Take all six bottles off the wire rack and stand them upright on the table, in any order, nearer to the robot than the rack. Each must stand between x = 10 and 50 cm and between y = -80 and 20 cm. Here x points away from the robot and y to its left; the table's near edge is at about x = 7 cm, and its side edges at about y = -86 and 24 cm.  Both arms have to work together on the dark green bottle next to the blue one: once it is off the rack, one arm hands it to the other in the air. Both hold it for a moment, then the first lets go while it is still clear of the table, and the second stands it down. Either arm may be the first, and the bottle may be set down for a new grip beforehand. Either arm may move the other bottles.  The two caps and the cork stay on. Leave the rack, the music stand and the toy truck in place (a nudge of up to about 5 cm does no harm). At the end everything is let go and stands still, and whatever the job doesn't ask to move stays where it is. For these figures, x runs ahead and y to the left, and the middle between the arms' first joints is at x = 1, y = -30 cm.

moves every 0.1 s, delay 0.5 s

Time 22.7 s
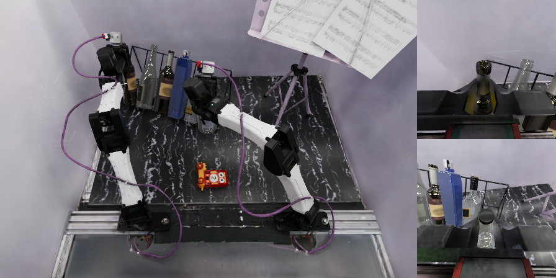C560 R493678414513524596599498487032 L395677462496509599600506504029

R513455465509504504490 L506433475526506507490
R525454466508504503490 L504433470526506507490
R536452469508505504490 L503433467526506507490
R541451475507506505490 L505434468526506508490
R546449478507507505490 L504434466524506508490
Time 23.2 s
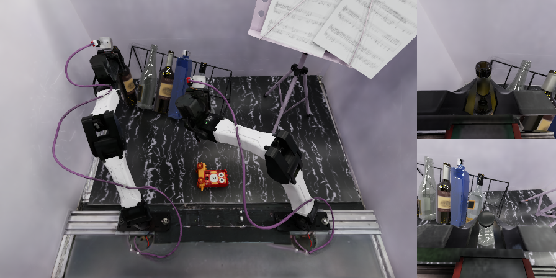C560 R487678399512514598599494489031 L390673453492500600600499508029

R549449480507508507490 L504435465524505509490
R554449480507508508490 L505435462523505510490
R543448485508507509490 L508435470522505511490
R543447486508507509490 L509434470521504511490
R545451487508507510490 L511433467521504512490
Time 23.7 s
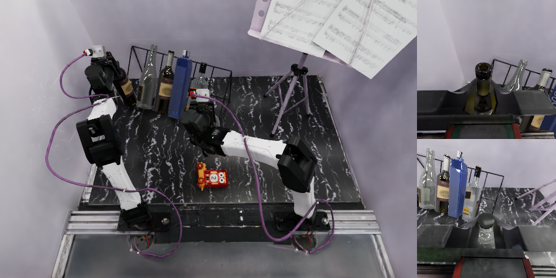C560 R494679389510515598599490491031 L387672445490494599599494510029

R539457490507507508490 L514432471521505513490
R530458495507507507490 L514431479522505513490
R518458501508507507490 L515429488523506513490
R513462502508506508490 L518428491523507514490
R513462502508506507490 L518428492523507514490
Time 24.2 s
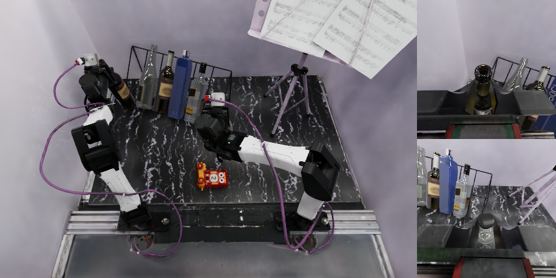C560 R508676381511516598599490490031 L384673433486494599599491514029

R513462502508506507490 L518428492523507514490
R512463502508506507490 L517429492523506513490
R524466497507506507490 L513430481522504513490
R534474491505505505490 L510434469521501512490
R541484486502503503490 L506443460519498511490
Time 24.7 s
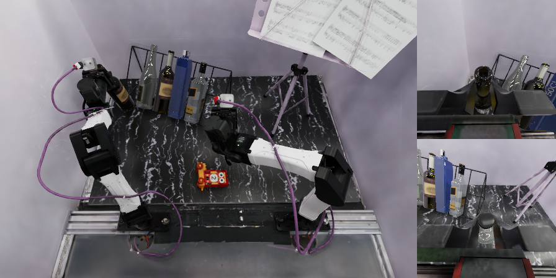C560 R511674380512516598599490490031 L383673431485495599599491515029

R544498484 L500452457517496509490
R542509485498500497490 L495459457515494509490
R539517486496498494490 L494464457513493509490
R536519486495497493490 L496465457512493508490
R534518486495496494490 L497467457512493508490
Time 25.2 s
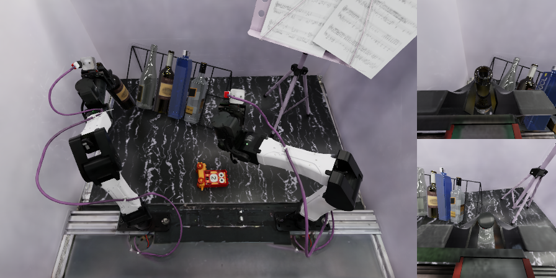C560 R521663378517509598599501483031 L388665424489490599599493510029

R532517487495495495490 L498469458511493508490
R530518488495494495490 L496473459510493508490
R528521489494493494490 L496477459509493507490
R526523489493492493490 L495479460509493507490
R524524490493492493490 L496480460508494507490
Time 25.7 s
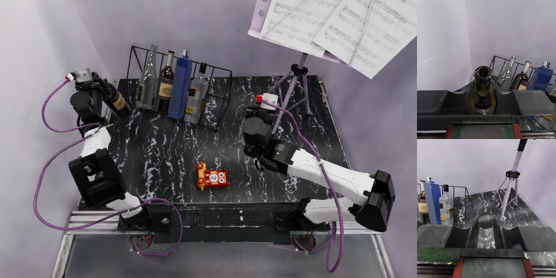C560 R542660371523507597597503477031 L388661406484488598599494516029

R523526491492491493490 L497480461508495507490
R522527492492491493490 L498481461508495507490
R521528493492490493490 L499482462507496506490
R519530493492490493490 L500485462507496506490
R517531495491489493490 L499487462506497505490
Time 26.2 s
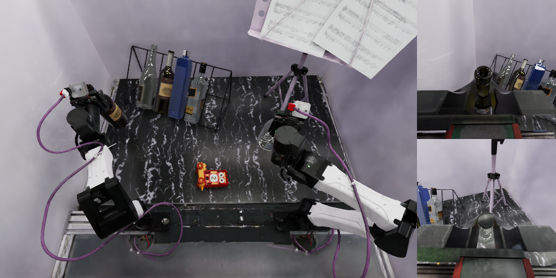C560 R563659363526505596596506474031 L389658386476486596597495523029

R513530497491488494490 L499490464506497505490
R507530500491487495490 L499494465505498504490
R501531503491485495490 L501497466505499503490
R495531506491483496490 L501499468504499503490
R492529507492483498490 L501504468504500503490
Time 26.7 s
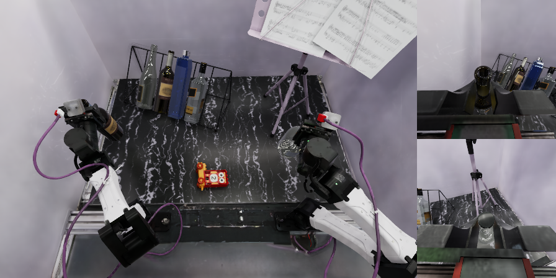C560 R581661356530504595595505470031 L391656369471483594596497529029

R491526508494483499490 L501508469503501503490
R487523511495482500490 L500509474503502502490
R485523513496482501490 L501512481502503502490
R483521514497482501490 L503510489503505502490
R482518514499482501490 L501510493503505503490
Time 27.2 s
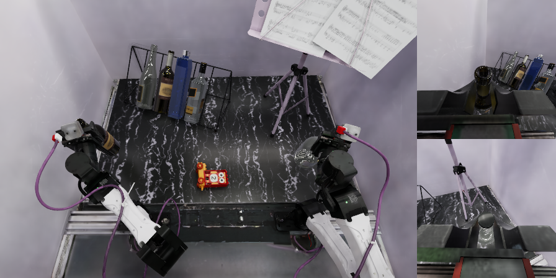C560 R595668350534507594594500466031 L392658352466481592594498534029

R482514514500483501490 L499505494503504504490
R483510514500484501490 L498498495503502506490
R483506515500485501490 L497493496504501507490
R483505515501486501490 L496493498504500507490
R483505515501487501490 L494495499503499506490
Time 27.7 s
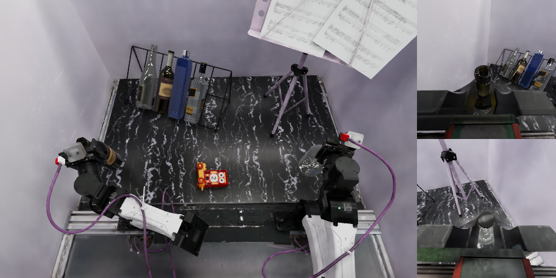C560 R599677348532511594595499468031 L394668342466481592594495534029

R484506514502487501490 L492497499503498505490
R486505514502488501490 L491497498503497504490
R487505513502489501490 L489499498503497504490
R487504514501489501490 L488496498503496503490
R486504515500489501490 L489494498503496503490
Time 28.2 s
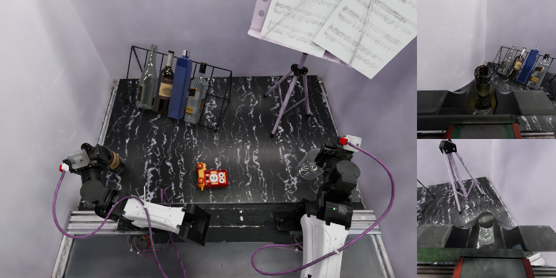C560 R599681348529513595596499471031 L396671341470480593595497530029

R486504515500489501490 L489491498503496503490
R486504515500490501490 L489491498503496503490
R486504514500490501490 L488491498503496503490
R487504514499490501490 L488492498503496503490
R488504512499491501490 L488492499503496503490
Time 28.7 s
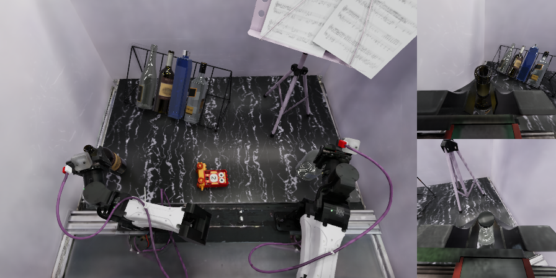C560 R599682348528511595596499472031 L396673341471480593596498529029

R488504510499492502490 L490493499502497502490
R490503506499493502490 L493493499502497503490
R492503503499495502490 L496493498502497503490
R495503501499497502490 L497493498502498503490
R499503500 L498496499
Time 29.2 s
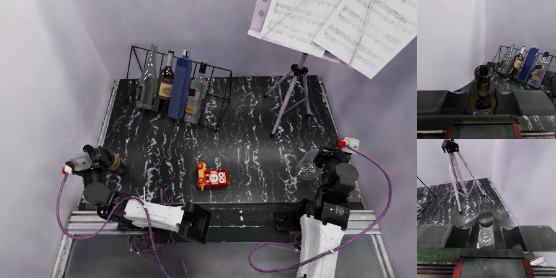C560 R598682350526510596597499474031 L395672340470479593595498530029

R501503499 L499498499
R502503499
R502502499 L500502500
R502502498 L500503501
R501502499 L500503501
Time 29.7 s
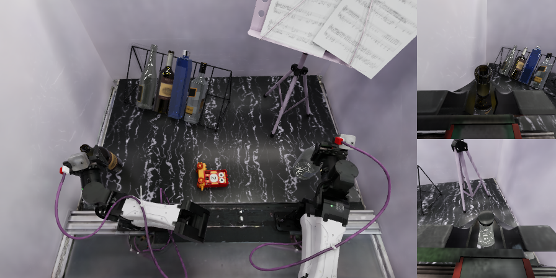C560 R595682352519510598598499481031 L393670340469476592595500532029

R501502499 L500503501
R501502499 L500503501
R501502499 L500503501
R501502499 L500503500
R500502499 L499502500
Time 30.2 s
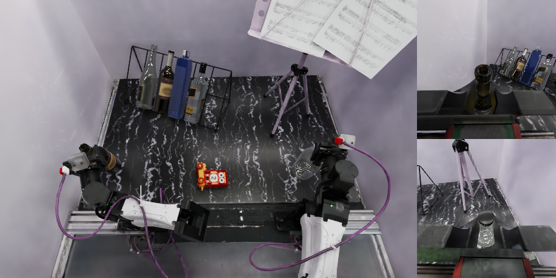C560 R595682352518510598598499482031 L393670340469476592595500532029

R500502499
R500502499
R500502499
R500502499 L499500503498500500490
R500502499 L498500505497500499490
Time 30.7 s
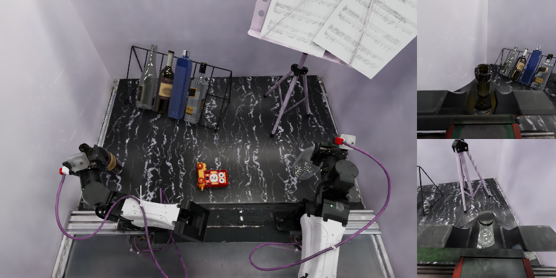C560 R595682352519510598598500481031 L393671340468476592595500532029

R500502499 L495500510494500499490
R500502499 L494496513492500499490
R500502499 L494490512493499502490
R500502499 L494487510494498504490
R500502499 L494487508494498505490
R500502499 L496487508495499505490
R499502499 L497485508495501506490
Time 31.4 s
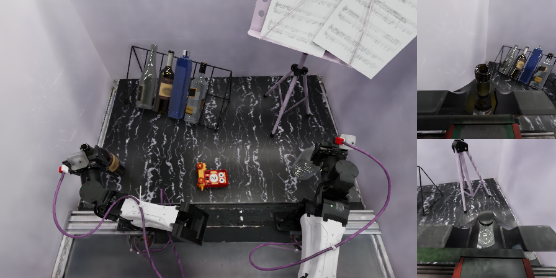C560 R595682352519510598598500481031 L392675343468483593595494531029

R499502500 L500482507497502507490
R499502500 L502481507497503507490
R500502500 L503481507497503507490
R501502500 L505481506499504507490
R501502500 L506481504500504507490
